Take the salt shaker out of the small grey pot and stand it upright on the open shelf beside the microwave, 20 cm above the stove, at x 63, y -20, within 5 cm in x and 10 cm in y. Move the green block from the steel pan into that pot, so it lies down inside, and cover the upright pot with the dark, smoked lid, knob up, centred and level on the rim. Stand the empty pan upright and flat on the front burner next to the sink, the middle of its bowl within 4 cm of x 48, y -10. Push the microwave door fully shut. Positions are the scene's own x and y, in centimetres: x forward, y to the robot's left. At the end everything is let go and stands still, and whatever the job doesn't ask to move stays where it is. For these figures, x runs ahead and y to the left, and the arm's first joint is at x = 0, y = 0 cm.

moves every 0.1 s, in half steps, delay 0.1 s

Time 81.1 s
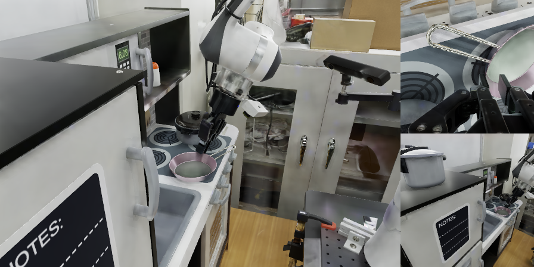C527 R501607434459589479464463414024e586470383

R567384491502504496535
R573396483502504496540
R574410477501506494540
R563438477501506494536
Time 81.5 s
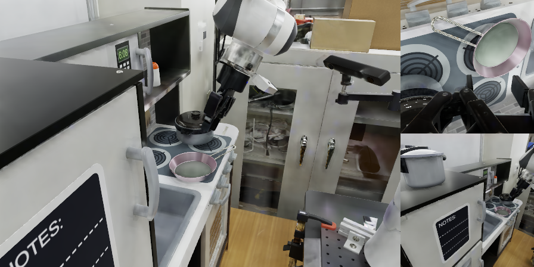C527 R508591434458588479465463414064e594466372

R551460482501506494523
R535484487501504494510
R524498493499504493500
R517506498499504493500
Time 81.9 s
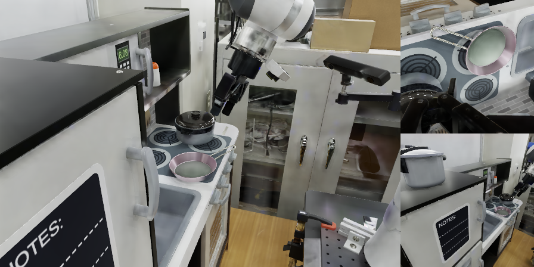C527 R512585432458588480464463414088e600465364

R513508501498504495500
R513508501500504496500
R513508501500504496500
R509506500
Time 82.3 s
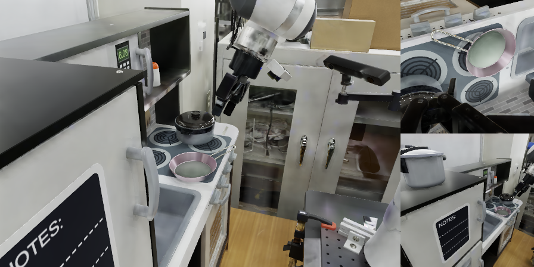C527 R513585432459589480463464414088e600465364

R504502500
hold
hold
hold
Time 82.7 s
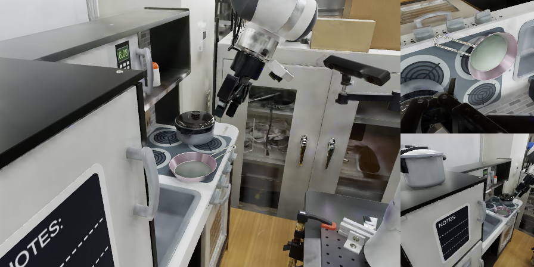C527 R514586432460589480462464415088e600465364

hold
hold
hold
hold
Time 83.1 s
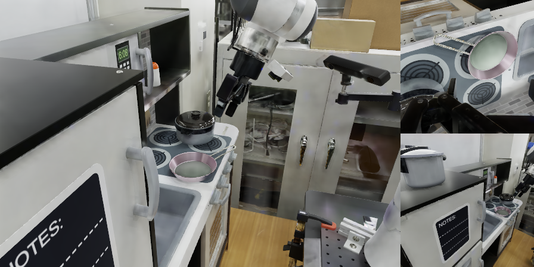C527 R514585432460589481462464415088e600465364

hold
hold
hold
hold
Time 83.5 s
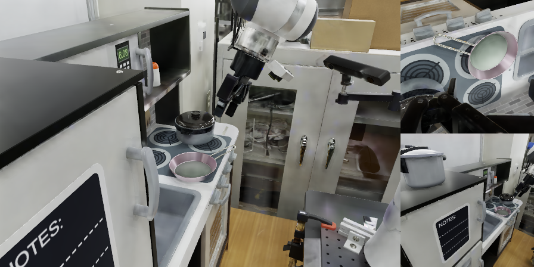C527 R514585432460589481462464415088e601465363

hold
hold
hold
hold
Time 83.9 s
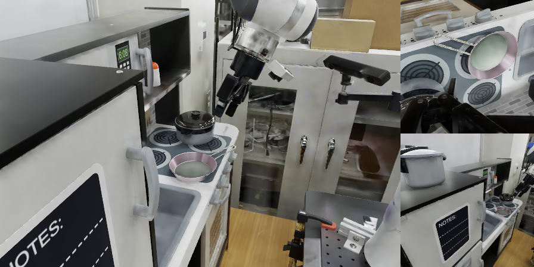C527 R514585432460589481462464415088e601465363

done
